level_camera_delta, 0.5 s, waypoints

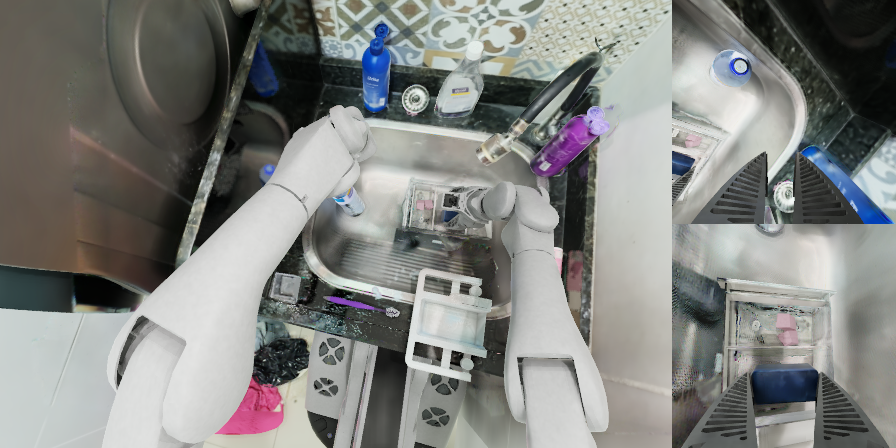R 221 974 298, -15 95 26, 17 -24 96, 87. L -20 722 409, 13 85 51, -44 -41 80, 35. Camera 1027, -11 96 26, 99 11 0

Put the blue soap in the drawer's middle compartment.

R503501500500501499515 L500500500500500500501
